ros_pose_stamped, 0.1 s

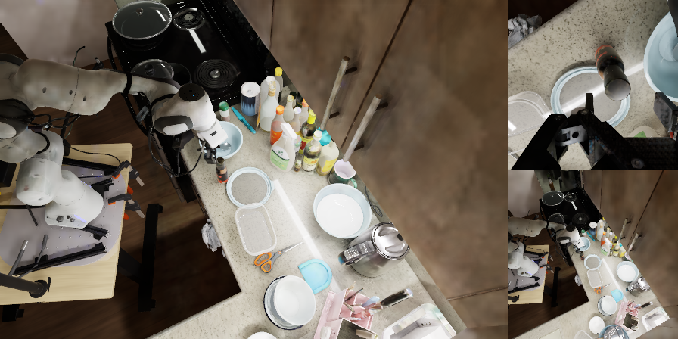R 549 72 144, 11 -1 -99, 17 98 1, 65. Camera 620 -546 1185, 5 46 -88, 100 -9 2
pose: {position: {x: 0.5489, y: 0.0723, z: 0.1435}, orientation: {x: 0.087, y: 0.995, z: -0.002, w: 0.053}}
gripper: {position: 0.0654}

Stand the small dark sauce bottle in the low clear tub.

pose: {position: {x: 0.5528, y: 0.0721, z: 0.1176}, orientation: {x: 0.087, y: 0.995, z: -0.006, w: 0.049}}
gripper: {position: 0.0600}
